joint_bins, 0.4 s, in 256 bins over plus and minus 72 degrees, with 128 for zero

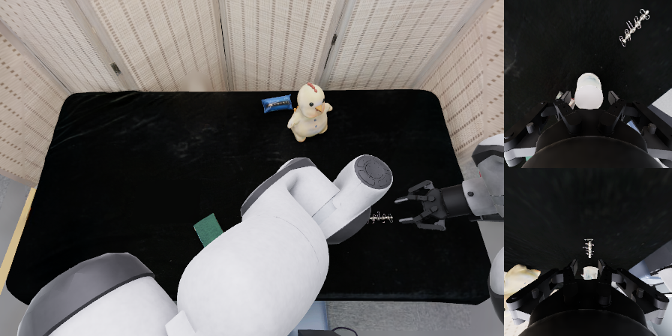R joints -14 27 -22 -120 43 108 -24, 436 -427 80, -2 66 -75, -100 -6 -2, 45. L joints -48 28 0 -113 0 140 -45, 412 -207 79, -1 1 -100, -74 -67 0, 80. Camera 225 -7 843, 40 2 -92, 3 -100 -1

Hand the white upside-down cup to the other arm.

128 128 128 128 128 129 128 135 128 128 128 128 128 128 128 240
